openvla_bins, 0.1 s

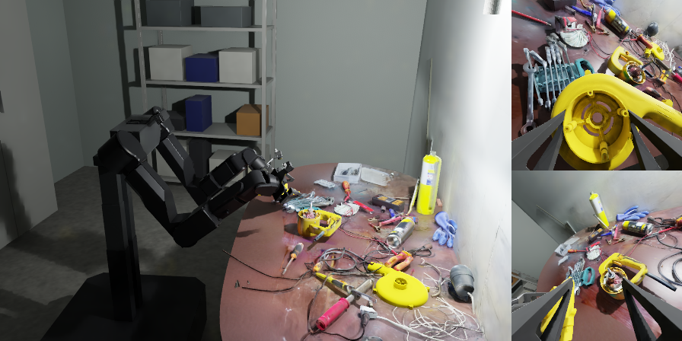R 141 61 1727, 82 13 56, 31 71 -63, 72. L 89 61 1946, 68 73 -10, -12 -3 -99, 84. Base. Camera 852, 0 -94 -34

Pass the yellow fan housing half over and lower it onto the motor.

129 128 125 139 127 125 155 131 122 130 116 127 131 111 128 128 128
